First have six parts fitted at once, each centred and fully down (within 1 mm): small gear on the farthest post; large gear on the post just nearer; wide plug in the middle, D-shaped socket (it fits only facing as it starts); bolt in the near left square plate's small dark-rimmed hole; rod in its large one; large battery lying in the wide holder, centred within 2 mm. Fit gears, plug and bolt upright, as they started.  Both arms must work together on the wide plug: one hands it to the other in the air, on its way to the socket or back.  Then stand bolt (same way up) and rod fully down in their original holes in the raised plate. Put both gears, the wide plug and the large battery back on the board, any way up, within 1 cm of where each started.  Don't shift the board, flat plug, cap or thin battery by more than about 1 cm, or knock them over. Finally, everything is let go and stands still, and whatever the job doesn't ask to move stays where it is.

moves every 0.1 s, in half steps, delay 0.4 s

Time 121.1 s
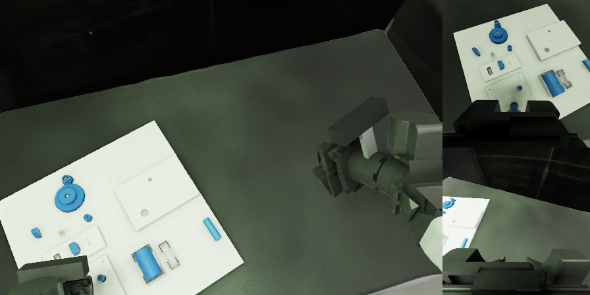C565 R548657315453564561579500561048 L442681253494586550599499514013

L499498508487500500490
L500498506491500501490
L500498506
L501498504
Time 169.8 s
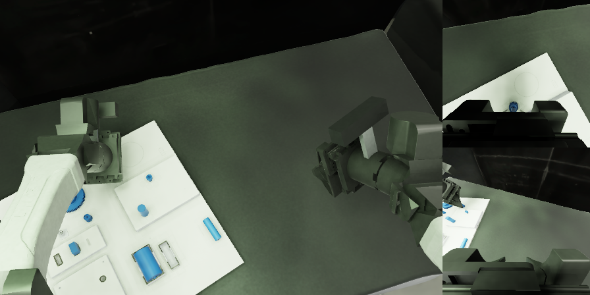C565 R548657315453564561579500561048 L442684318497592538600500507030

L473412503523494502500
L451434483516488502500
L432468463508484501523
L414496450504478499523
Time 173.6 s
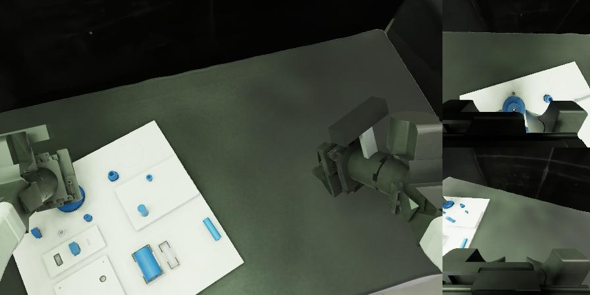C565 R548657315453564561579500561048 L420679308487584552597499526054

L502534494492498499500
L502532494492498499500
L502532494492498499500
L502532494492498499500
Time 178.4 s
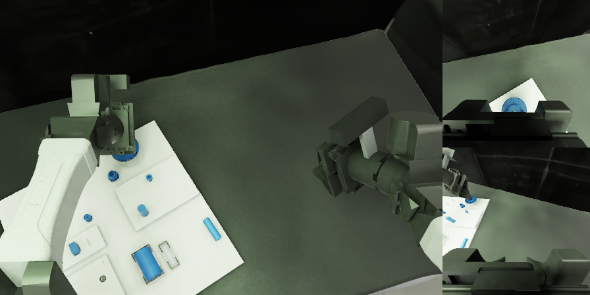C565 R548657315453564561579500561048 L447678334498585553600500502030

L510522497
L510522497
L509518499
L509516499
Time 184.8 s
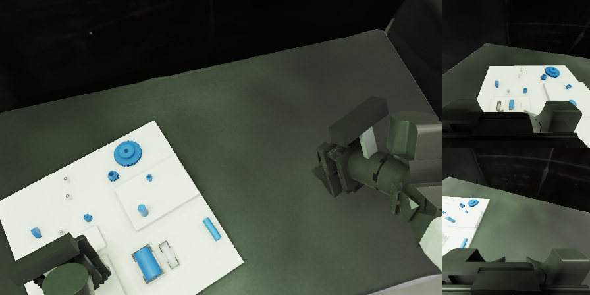C565 R548657315453564561579500561048 L432677277456550575586500551047

L490490492504494501500
L492490493504496501500
L493494495
L495498496
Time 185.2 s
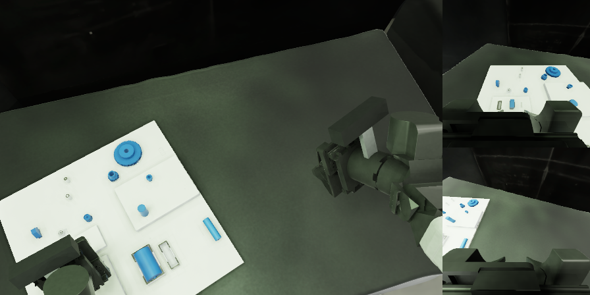C565 R548657315453564561579500561048 L432677276455549574586500552047

L496500499
hold
hold
L494510506500504500500
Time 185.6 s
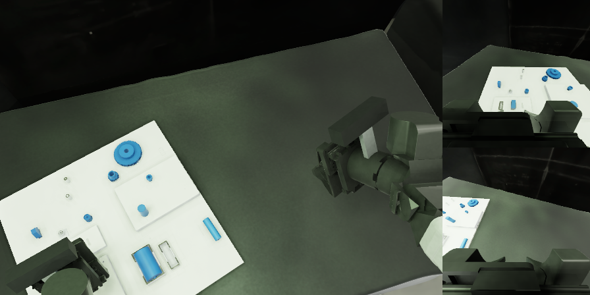C565 R548657315453564561579500561048 L431676276454548575585500553047

L490518511500508500500
L490520511497508501500
L497530508492512499500
L500528511494514500500
L500526513496514501500
L500528511494514500500
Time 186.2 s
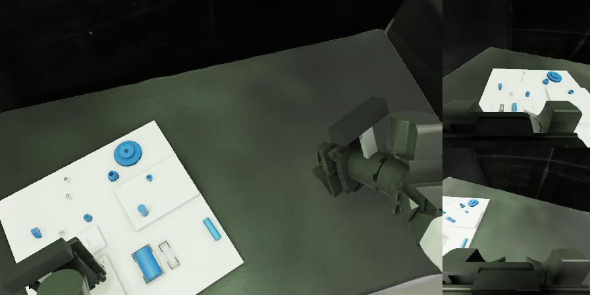C565 R548657315453564561579500561048 L430676277453545576584498554047

L502524505494512500500
L504524506494512498500
L504524506496510499500
L504526506496508499500
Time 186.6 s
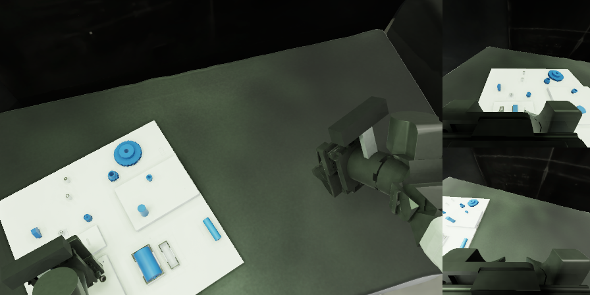C565 R548657315453564561579500561048 L428678278455545577586499551047

L506522502494508498500
L504516501494506500500
L504512501496506499500
L503510503496506499500
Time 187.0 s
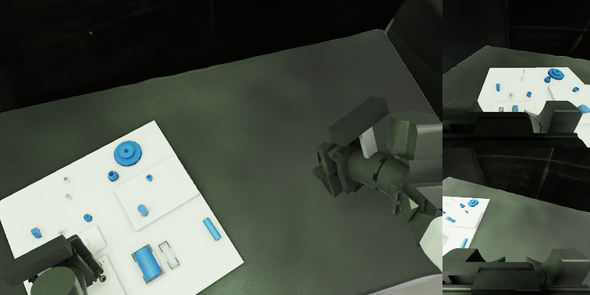C565 R548657315453564561579500561048 L428680279456546578587499549047

L504512501496506499500
L503508503
L503504503
hold
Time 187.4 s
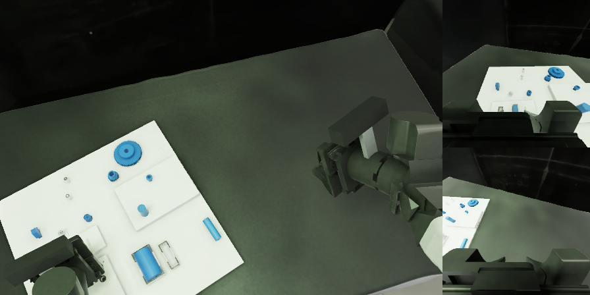C565 R548657315453564561579500561048 L428682279457547577587499549047

hold
hold
hold
R500500500500500500480 L499498502502500501460
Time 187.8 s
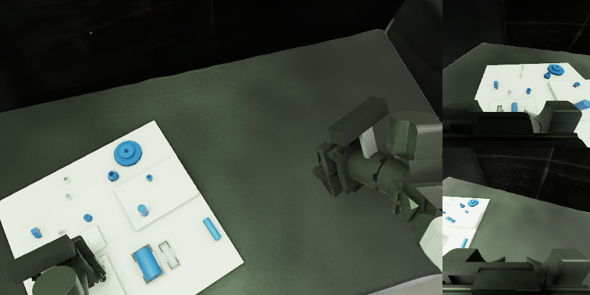C565 R548657315453564561579500561048 L428683279459548578588500547047

R502500501500500500480 L499498502500500500460
R500500500500500500493 L498500499500500500468
R500500500500500500507 L500500500500500500490
L501500498500500500491
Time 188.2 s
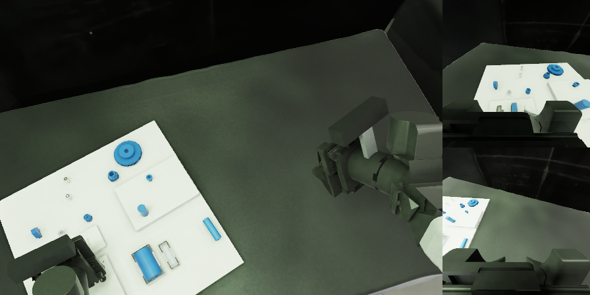C565 R548657315453564561579500561041 L428683279459548578589500546039

L500500500500500500491
L500500500500500500491
hold
L501496498
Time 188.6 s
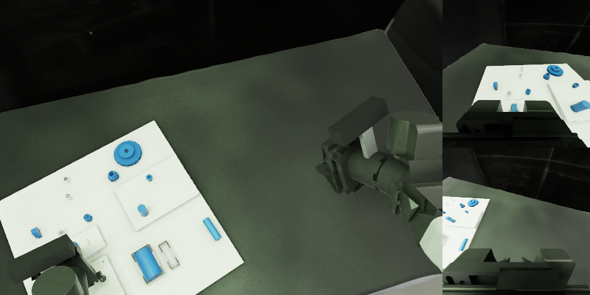C565 R548657315453564561579500561027 L428683280459547578589499546009

L501492498
R496500501500498500500 L501484498504500499491
R491502501500494500500 L500476500506500500491
R483502500499490502500 L500466500508500501491
R476504502501486503500 L501456503512500502491
R464504504501480504500 L500446506516498502491
R454502505502474505500 L499436510522498504491
R447500505502470505500 L499440508520498503491
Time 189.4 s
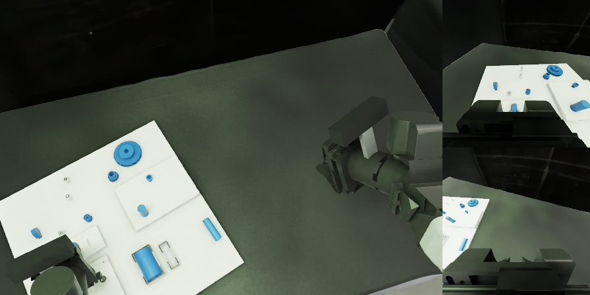C565 R547658315453564561579500561027 L428683279460548578589499546009

R446494508507468505500 L499448504516498502491
R445490512509466505500 L508442507512506502491
R445488512508466507500 L515432512508514503491
R445488512508466507500 L529422527507528505491
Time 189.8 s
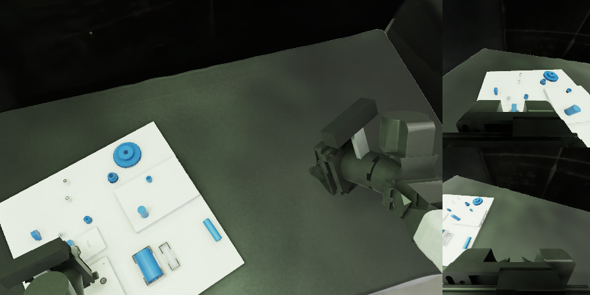C565 R544660314447564556574503567027 L428676280460542581589497546009

R443488511510466508500 L538406548511540504491
R443488511510466508500 L547410553511548504491
R443490511508468507500 L553422549509552503491
R443490511508468507500 L556442545507554505491
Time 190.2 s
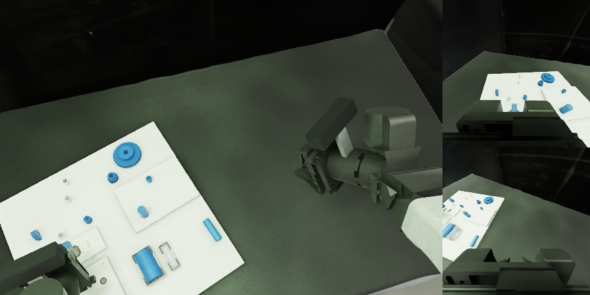C565 R537661314438563547564505577027 L430672278462542582590497543009

R443490510508468507500 L557452544507554505491
R443490510510466508500 L557464544505554504491
R443490510510466508500 L557474542502554505491
R444492508508466507500 L558476540502556505491
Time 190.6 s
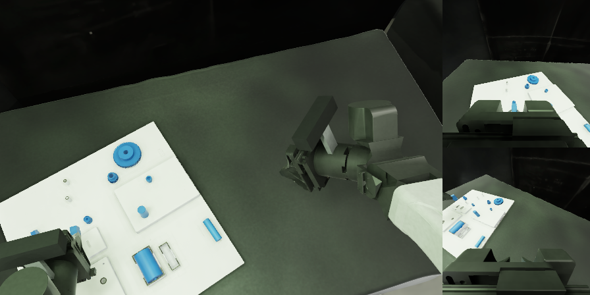C565 R529662315430560538552506585027 L436663284481542589597497522009

R445492506508468507500 L556474539505556504491
R445494506506468508500 L556472539505554504491
R446494504506468508500 L556474539505554504491
R446496504506466508500 L556472539507554505491
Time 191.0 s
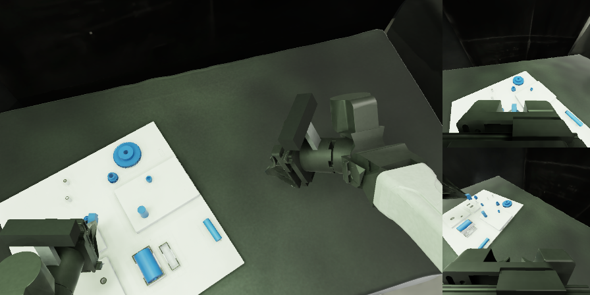C565 R522663316423558528538505592027 L443661289504542590600498497009

R444496503506466506500 L556472539507556505491
R443496505508466507500 L557472537507556505491
R443494505507468509500 L557472537507556505491
R444494501507468509500 L557472537509554505491
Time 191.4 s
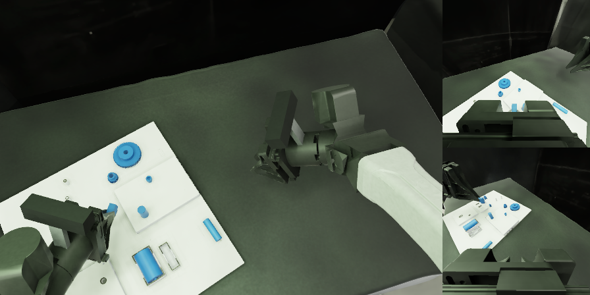C565 R515663316418555517524506597027 L451661294527544586596498471009

R443496499507468509500 L557472537509554503491
R442496496507466509500 L559472538509556503491
R440496496507468509500 L563474537509556503491
R438494495509468510500 L564472540513558505491
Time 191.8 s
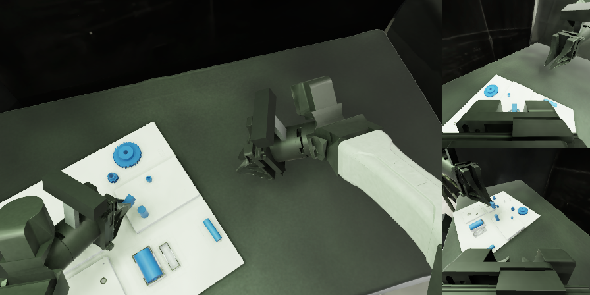C565 R507664317415553504508506600027 L459661298550547573583497445009

R439494491507468509500 L562472539513556505491
R440494489507470509500 L562474539514556503491
R444494491507472511500 L560474540516554503491
R460494494506480508500 L545476533518542502491
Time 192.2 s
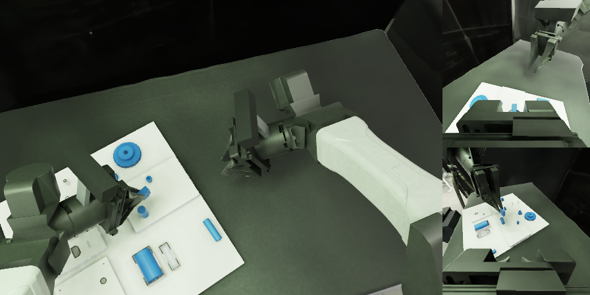C565 R500664316414551493494505600027 L465661302565549559569495428009

R468496495506484508500 L540482531518536502491
R472496496504486506500 L537488526515532501491
R472498496502486505500 L537494528512530502491
R475498498502488505500 L532496522512524502491
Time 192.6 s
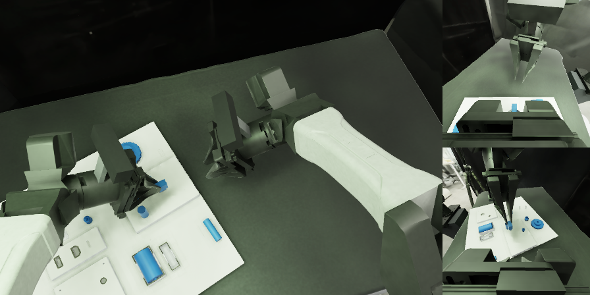C565 R492664314415549482481503598027 L472661306577550539549494413009

R479500499503492503500 L523498519513516500491
R484500498503492503500 L518500515511510500491
R484500498501494503500 L517502512508508501491
R484500498501494503500 L515508512506506500491
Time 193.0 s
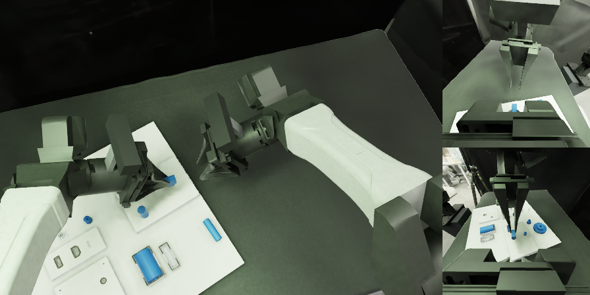C565 R490664313415547477475502597027 L476661308582549529536495407009

R484500498501494503500 L515512512506506500491
R484500498501494503500 L516510508504506501491
R485500499501494503500 L516508503
R487500500 L516506503
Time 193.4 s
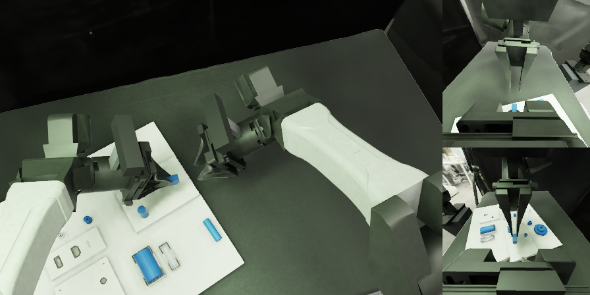C565 R489664313415547476474501596027 L477662309583549527532498405009

R487500500 L516504503
R490500499 L516504503
R494500500 L516502503
L513500505
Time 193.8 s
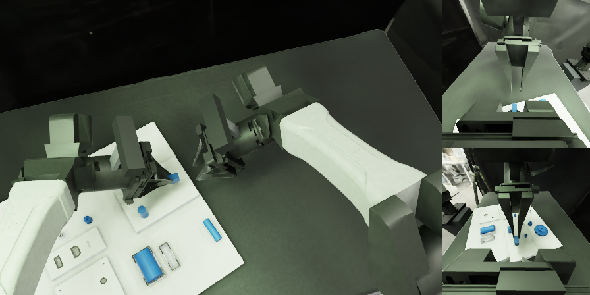C565 R488663313415547475472501596027 L477663310583548527531500405009

L507496505
L500492506
L498492506
L499496504
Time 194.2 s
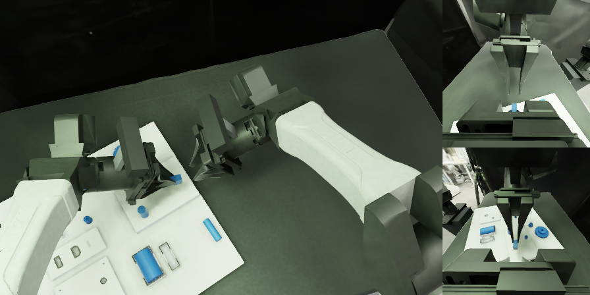C565 R487664312415546474471500596027 L478664309584549526530499404009

hold
hold
hold
R492502497
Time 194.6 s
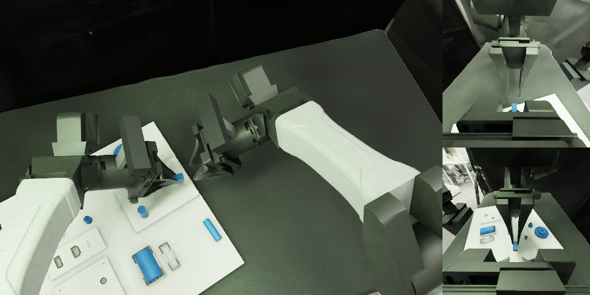C565 R487663312415546474471500596027 L479664310584548526529500404009

R485504495
R487504493
R488508492
R490510492495504496500
R490512492495504496500
R491516490494504494500
R491520490494506494500
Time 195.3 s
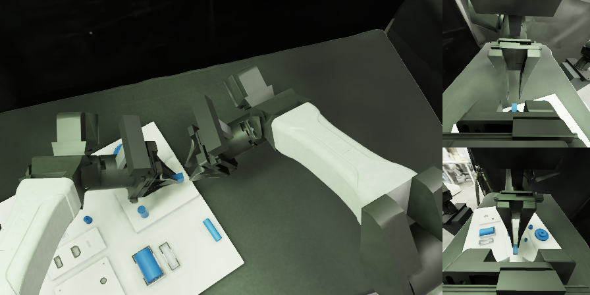C565 R484663312415546473469498595027 L479664310584548526529500404009

R494520494496506494500
R501520492494506492500
R508524490493506491500
R509522493494506492500
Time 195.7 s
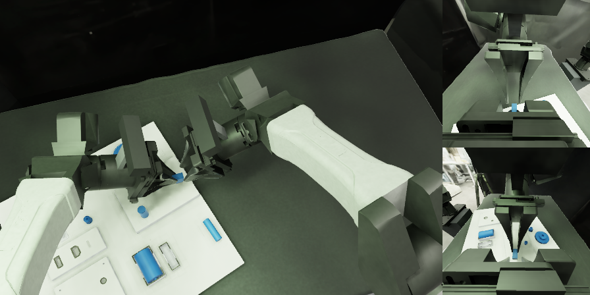C565 R482663311415545473469498595027 L479664310584548526529500404009

R509522493494504492500
R510522491494504492500
R509518493496504494500
R506514494495502496500
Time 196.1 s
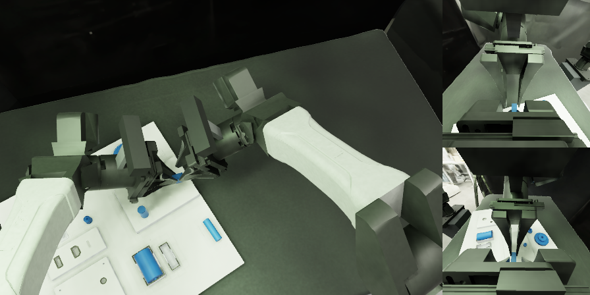C565 R480662312414545474470497595027 L479664310584548526529500404009

R503504499
hold
hold
R500498500502500501474
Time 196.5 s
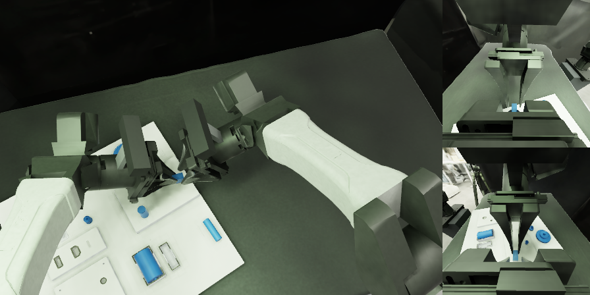C565 R481665311415547474471501596027 L479664310584548526529500404009

R500498500502500501474
R500498500500500500488
R500498500500500500492
R500496500500500500492
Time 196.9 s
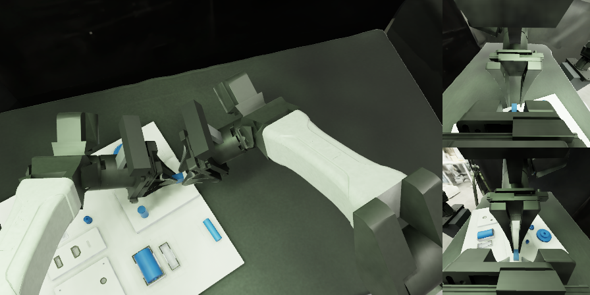C565 R481665310416547474471501596020 L479664310584548526529500404009

R500496500500500500492
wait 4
L500500500500500500517
L500500500500500500517
L500500500500500500515
R499496504
R499496504
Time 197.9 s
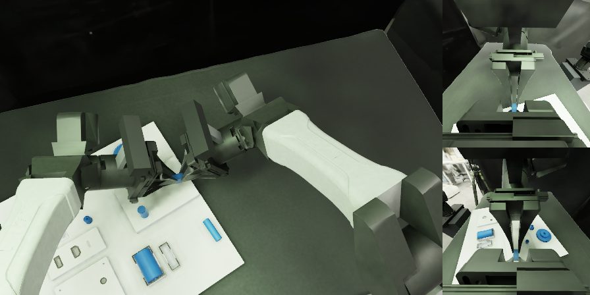C565 R481665310416547474471501596009 L479664310584549526529500404010

R499496504
R499496504
R516496510 L479500494
R533498516 L459500490
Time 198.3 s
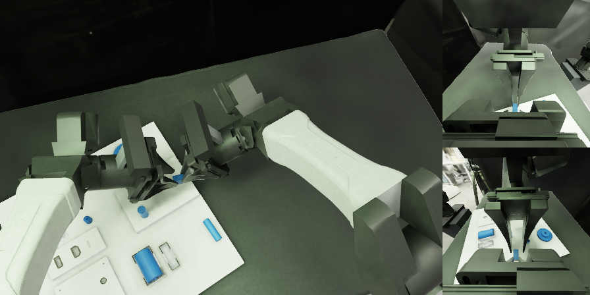C565 R481666310416547474472502596009 L479664310584549526529500404025

R532494518503504503492 L436496483500492500500
R524486528506510506492 L416488487504484501500
R516484521504510506492 L421484483503482499500
R505488510499522502492 L427476472502474501500
R493490513497534501492 L428466470501466503500
R489490513492546499492 L422458470499456504500
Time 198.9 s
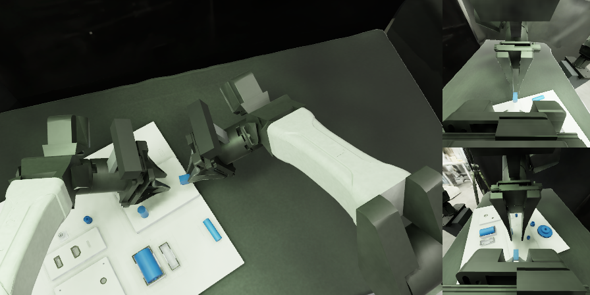C565 R485666313415548476474501596009 L471665309582550528533499406025

R490496509484552497492 L416460468494450504500
R486502503480554495492 L415468465489448502500
R487506506481556493492 L415476463487446502500
R490506511483558494492 L415480465489446502500
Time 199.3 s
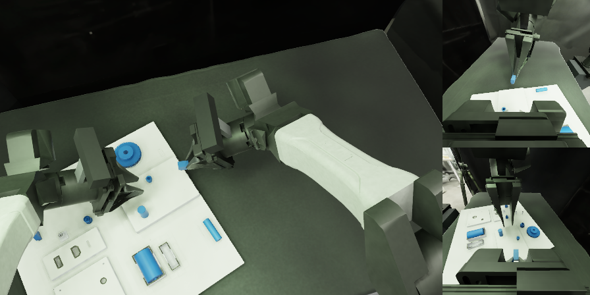C565 R483665318411545488484494599009 L460664306577550539544501410025

R490504517487558495492 L413480465489446502500
R491502520488558498492 L417478466489448502500
R490502522490560499492 L420478467491448501500
R491502524492560499492 L438484471493458502500
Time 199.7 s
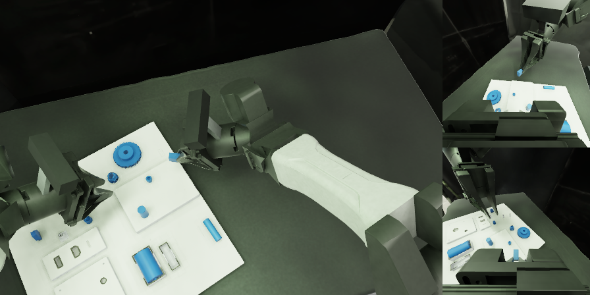C565 R478664321411545511512497599009 L445658303561554558568502427025

R491502524494560500492 L454488475494468500500
R492504527494560498492 L473494482494480498500
R494506530494560498492 L485498484496488499500
R489506536496560501492 L492496487498492499500
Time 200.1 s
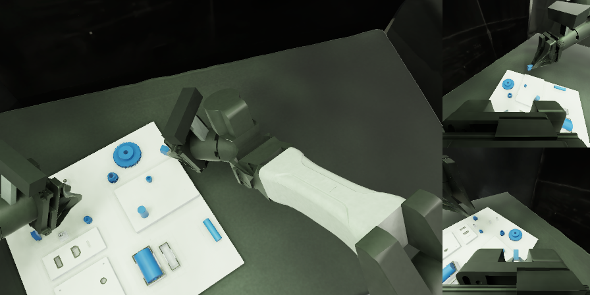C565 R473664325417545533537500593009 L433655299544557569584501446025

R485502543497560501492 L494496487500494500500
R485526543497558501492 L496494488
R487552538498554499492 L496494488
R497574527496540499492 L497494490
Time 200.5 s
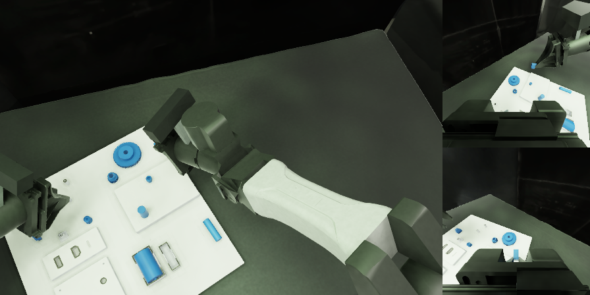C565 R470664326427547550557501582009 L430655299540558571587500451025

R504576518499526497492 L498496495
R508564513498514499492
R509558503499508497492
R512564496496504494492
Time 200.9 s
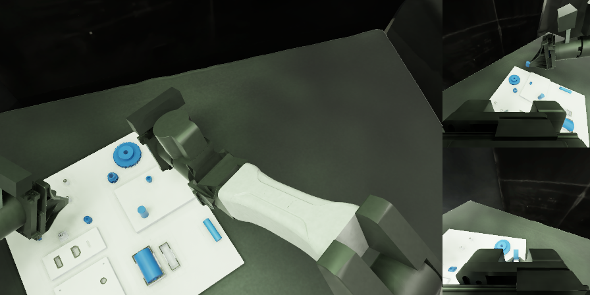C565 R466667331442546567576501565009 L430655298538559571588500452025

R514572490493504491492
R514570490493502491492
R512564490494502494492
R512558490494500494492
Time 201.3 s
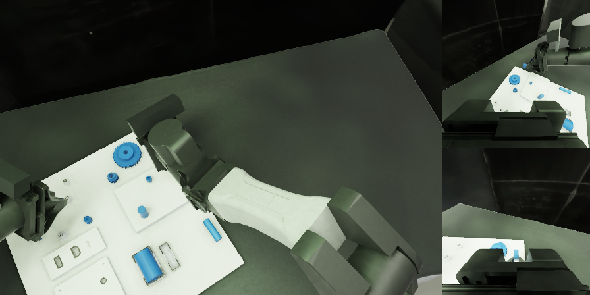C565 R465672334446543573581502559009 L429654297538558572588500453025

R513556488494500494492
R513556488494500494492
R513558488492500493492
R513554488492500493492
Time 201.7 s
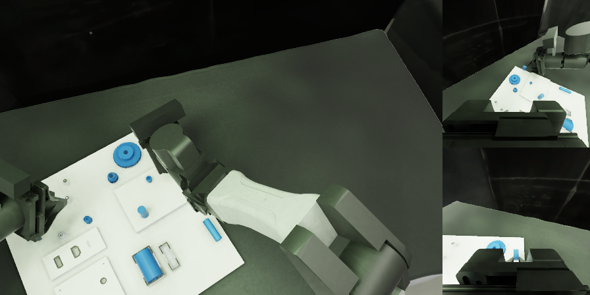C565 R465676334447544573581502558009 L429654297538558572588500453025

R513548488494500494492
R512542490494500494492
R512542490494500494492
R510542489494500494492
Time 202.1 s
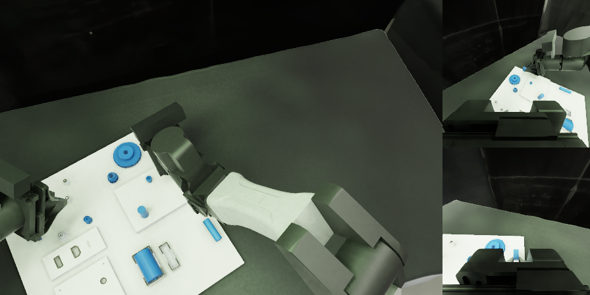C565 R465678334447544573582502558009 L429654297538558572588500453025

R512542490494500494492
R510536489494500494492
R506522494
R501504498
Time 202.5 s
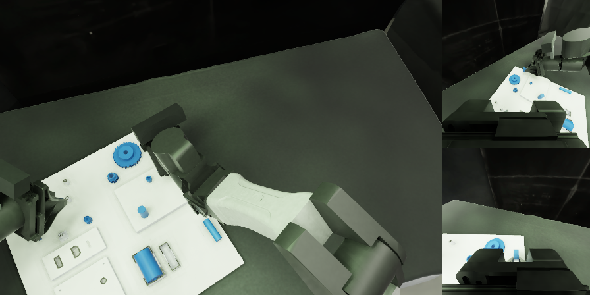C565 R465679334447544573582502558009 L429654297538558572588500453025

hold
R501504498
R501504498
hold
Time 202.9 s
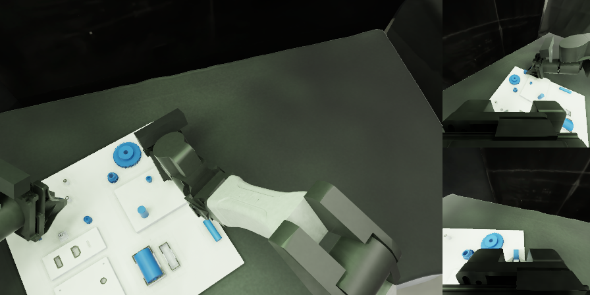C565 R467683333449547572582501558009 L429654297538558572588500453025

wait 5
R501496498 L483500490500496500500
R501492498 L465502479498494499500
R500490500500500500515 L444502465498490499500
R500490500500500500515 L437502456497490501500
R500490500500500500514 L441498458500492500500
R494474504504500506500 L443498458500494500500
R494466506506500506500 L443498458500496500500
R494458506507500509500 L440496460502496501500
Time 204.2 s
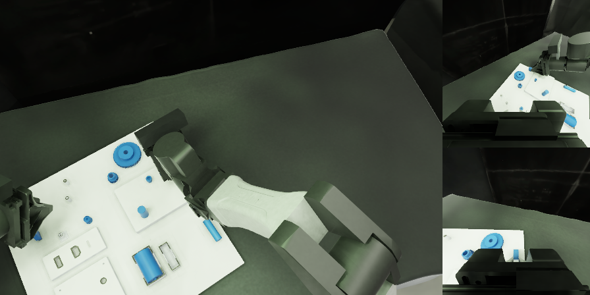C565 R467684333449548572582501558018 L421655293532560573592499460025

R494458506508500507500 L459492477
R491444507509500510500 L455490482506500502500
R490428509510500512500 L450490478504498501500
R490412511514500515500 L432490471504494501500
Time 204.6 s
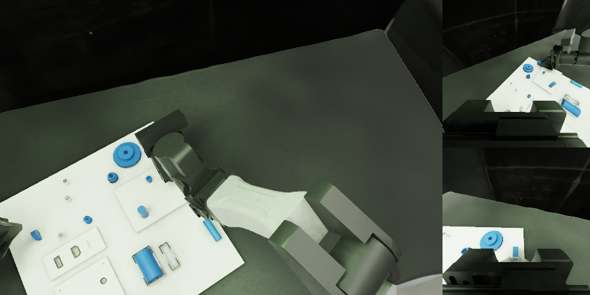C565 R467685333450549571582501557023 L410657285526562574595498469025

R490410511514500515500 L445488487
R490398511515500516500 L445492489504500501500
R490394511517500519500 L442494484502498501500
R490388511519500519500 L426496476504494501500
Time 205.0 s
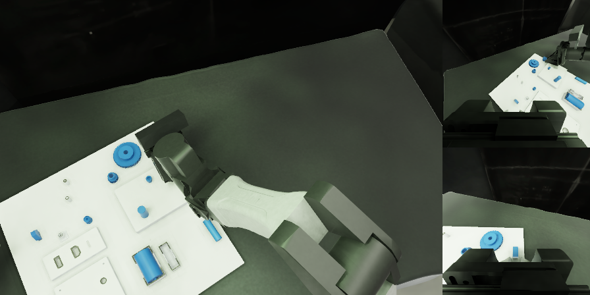C565 R467685333449549571582501557023 L401657278521563575597498475025

R490402509515500516500 L443494486
R493410495509500510533 L445494487504498501500
R494418481502500505533 L440496483502498501500
R491412471499500504519 L424496475502494501500
